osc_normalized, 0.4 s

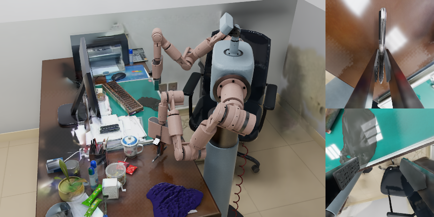R 426 -409 98, -1 1 -100, -1 -100 0, 82. L 327 156 27, 5 10 -99, 92 -40 0, 10. Camera 111 1554 1274, 12 -82 -56, -99 -14 0

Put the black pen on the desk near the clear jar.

[0.000, 0.000, 0.000, 0.000, 0.000, 0.000, -0.99, 0.116, 0.252, -0.064, 0.013, 0.031, 0.095, 1.00]
